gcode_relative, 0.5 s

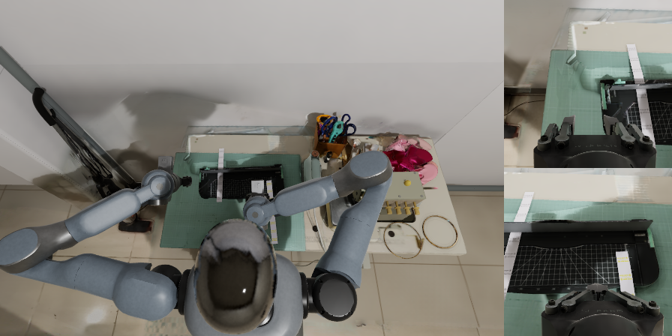R 394 -24 66, 52 2 -85, 4 -100 0, 0. L 424 274 132, 45 1 -89, 1 -100 0, 43. Camera -27 -36 1157, 45 3 -89, 3 -100 -2

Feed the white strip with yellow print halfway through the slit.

T1 G91 G1 X-4.4 Y-29.7 Z-8.1 A-0.4 B-0.5 C1.4 S43.8
T2 G91 G1 X0.0 Y0.0 Z0.0 A0.0 B0.0 C0.0 S43.1
